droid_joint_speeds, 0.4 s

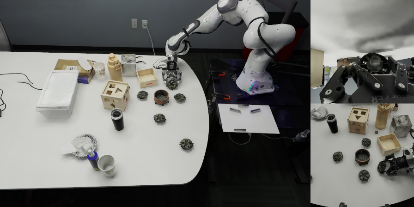R joints -77 83 43 -96 -13 121 -127, 459 -116 24, -4 84 -53, -100 -1 6, 70. Camera 533 977 1140, 3 -64 -77, -100 -4 0

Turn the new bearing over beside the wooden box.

[0.03, 0.03, -0.03, 0.04, 0.00, 0.02, -0.02, 0.59]
